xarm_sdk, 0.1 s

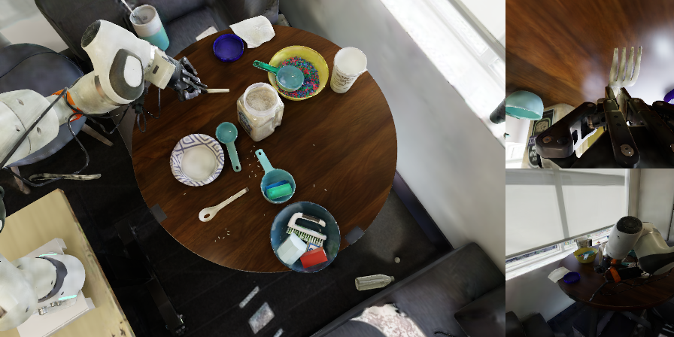R 664 204 44, 52 -25 -81, 47 88 3, 12. Camera 504 -317 968, 16 25 -96, 84 -54 0
arm.set_servo_cartesian([664.4, 203.8, 44.2, 177.9, 35.4, 150.7])
arm.set_gripper_position(114)

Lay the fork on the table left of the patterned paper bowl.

arm.set_servo_cartesian([578.1, 173.7, 54.2, 179.0, 38.7, 172.8])
arm.set_gripper_position(0)
